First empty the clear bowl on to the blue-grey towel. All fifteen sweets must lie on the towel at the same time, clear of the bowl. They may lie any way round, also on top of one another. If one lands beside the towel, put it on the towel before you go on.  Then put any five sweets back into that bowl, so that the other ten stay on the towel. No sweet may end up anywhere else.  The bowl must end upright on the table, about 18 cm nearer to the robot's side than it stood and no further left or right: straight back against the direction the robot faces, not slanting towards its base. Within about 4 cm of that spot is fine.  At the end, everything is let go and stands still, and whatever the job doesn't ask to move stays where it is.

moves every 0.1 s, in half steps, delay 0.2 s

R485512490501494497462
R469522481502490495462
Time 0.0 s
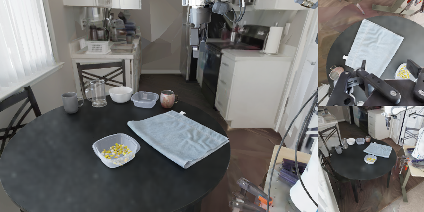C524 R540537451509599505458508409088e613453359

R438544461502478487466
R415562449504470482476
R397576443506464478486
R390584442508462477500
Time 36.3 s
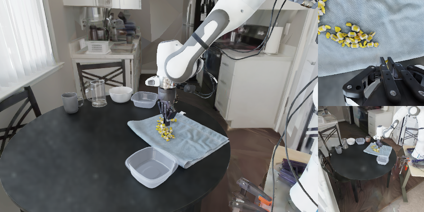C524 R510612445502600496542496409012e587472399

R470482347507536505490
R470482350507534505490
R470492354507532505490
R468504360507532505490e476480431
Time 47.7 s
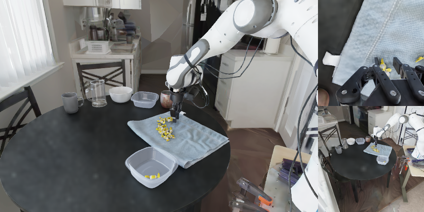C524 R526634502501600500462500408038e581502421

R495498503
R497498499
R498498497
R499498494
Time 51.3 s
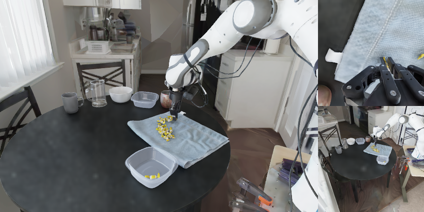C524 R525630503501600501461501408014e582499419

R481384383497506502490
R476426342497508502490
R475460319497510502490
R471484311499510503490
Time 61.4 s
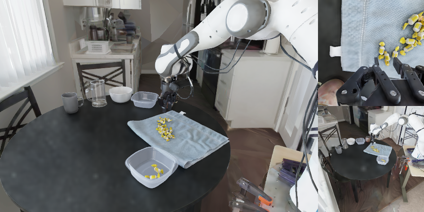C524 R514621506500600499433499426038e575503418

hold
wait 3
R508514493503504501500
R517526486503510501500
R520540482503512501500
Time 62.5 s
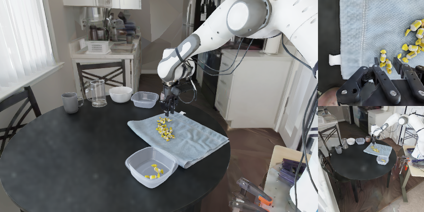C524 R518627502501600499430500428038e575502418

R490534508504504503500
R489538509504504503500
R490540510504504503500
R488534511504504503500
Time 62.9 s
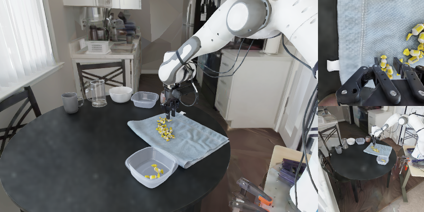C524 R519630501502600498430500429038e575502418

R487526514504504503500
R487518514504504503500
R485514515504504503500
R485514515504504503500
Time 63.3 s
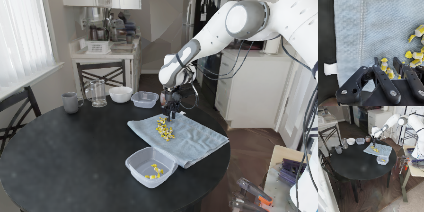C524 R519632501502600498430500429038e575504419

R485514515504504503500
R487514514
R491510512
R493508508
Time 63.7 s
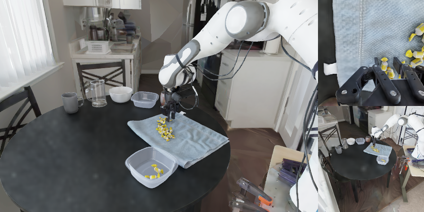C524 R518633502501600499429500430038e575504419

R497502506
hold
hold
hold
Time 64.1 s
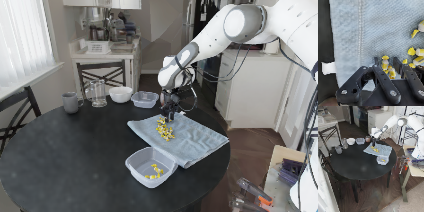C524 R517634503501600500429500430038e574506419

R501498497
R502498495
R502498495
R502498495
R502498495
R503498496
R503498496
R503498496
R503498496
R503498496
R503498496
R503498496
R503498496500500500462
R503498496500500500462
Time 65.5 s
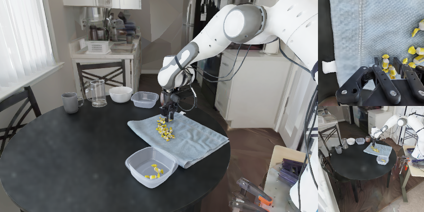C524 R517634503500600500429500430038e574506419

R503498496500500500466
R501498497500500500476
R501498497500500500486
R501498497500500500487
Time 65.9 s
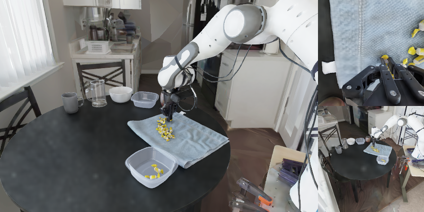C524 R517634503501600500429500430014e574506419

R501498497500500500487
hold
hold
hold
hold
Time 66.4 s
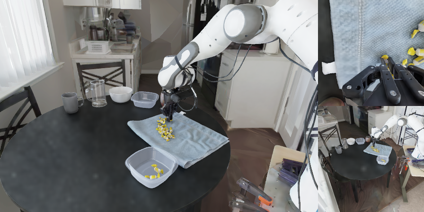C524 R518634503501600500429500430014e574506419

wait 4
R498474501
R497450499
R497406481
R496372463498498501490
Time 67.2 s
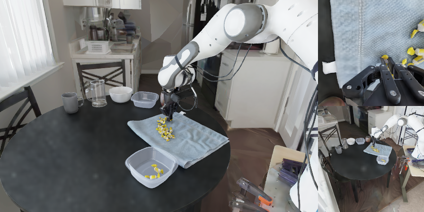C524 R517632503500600501429501430013e574503418

R489372415497494499490
R485384374496492500490
R480426333495490498490
R480460310495490498490
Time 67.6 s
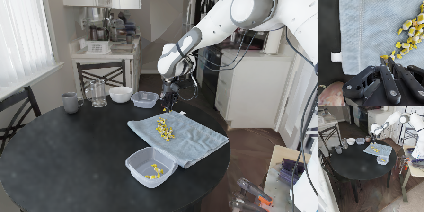C524 R515615497500600502430501428013e576492412

R479484306498488501490
R479494308501488502490
R480496315503488501490
R480492319504488503490
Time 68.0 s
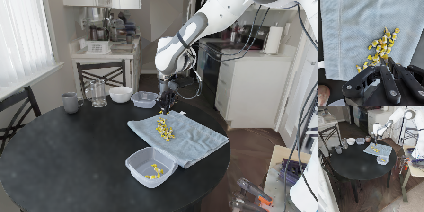C524 R510611469501600498435499424013e577478400

R477486326504486503490
R476484328505486502490
R473484332505486502490
R472484333505486502490
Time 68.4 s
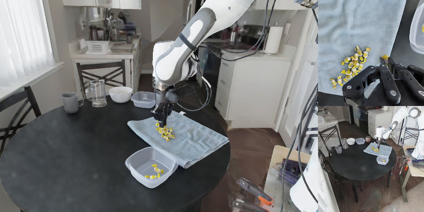C524 R505612441501600497439499420013e577471389

R470494338506486503490
R468502344506486503490
R472536376505488504490
R475568406505492504490
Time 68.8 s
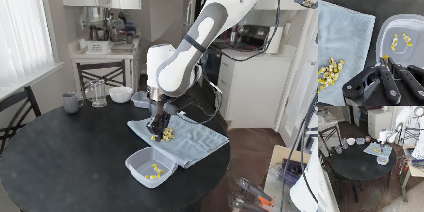C524 R502612414502600498445499417013e577467380

R479590450502494503490
R478608478
R477598499e427560529
R473584508e434556525
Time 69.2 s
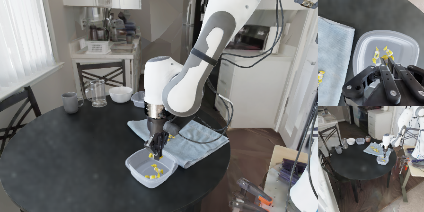C524 R502621400502600499447500415013e572468378

R467554511
R462528510
R461512512
R463506511
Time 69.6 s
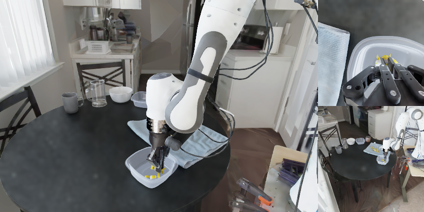C524 R503631399502600499447500415013e566473380

R466506509
R468508508
R474508507
R482510505
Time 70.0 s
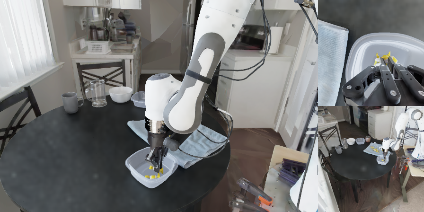C524 R501630400501600499447500415013e565474380

R491508505
R497504502
R499500503
hold
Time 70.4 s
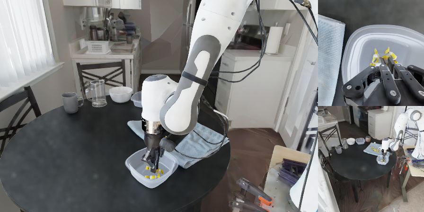C524 R498632401500600499448499415013e564475381

R503496501
R502496499
R502496499
R502496499
R502496499
R502496499
R502496499
R502496499
R502496499
R503496498
R502496499
R503496498
R503498498
R503498498
R505500497
R505500497
R503500498
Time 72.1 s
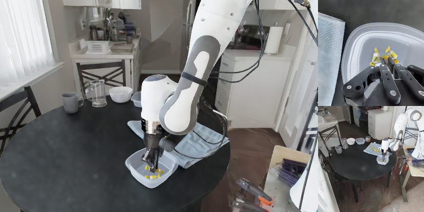C524 R498632401500600500448500414013e564476381

hold
hold
hold
R500498500500502500525
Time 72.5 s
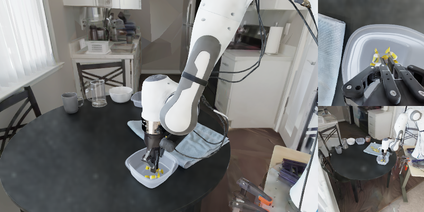C524 R498632401500600499448500414013e564475381

R500498500500502500525
R501474502500502500524
R502450503500502500514
R506410515500500500500
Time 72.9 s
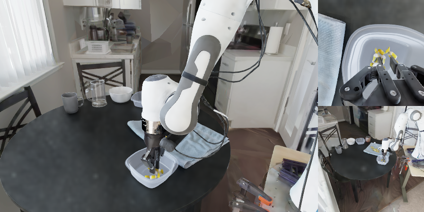C524 R498631401500600500448500414033e565474380

R512376525
R526384568499494498500
R538402602498488497500
R550448635496484497500
